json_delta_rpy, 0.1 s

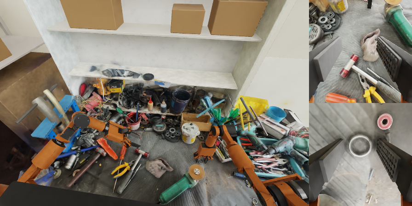R 512 -227 11, 0 0 -100, 7 -100 0, 47. L 471 158 225, 18 -69 -71, -97 -26 0, 51. Base. Head 8 44. Camera 55 10 927, 71 10 -69, 14 -99 0

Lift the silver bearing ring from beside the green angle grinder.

{"right": {"position": {"x": -0.4, "y": 0.7, "z": 0.8}, "grip": 0.04}, "left": {"grip": 0.72}}
